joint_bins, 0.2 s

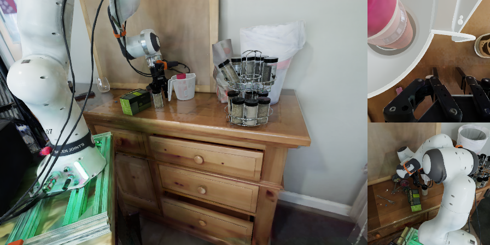R joints 7 24 40 -122 -35 125 -46, 393 350 21, 4 -26 -97, -89 -44 8, 35. Camera 206 -599 347, 26 85 -46, 94 -34 -9

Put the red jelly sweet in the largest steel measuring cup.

129 129 128 129 124 134 124 101
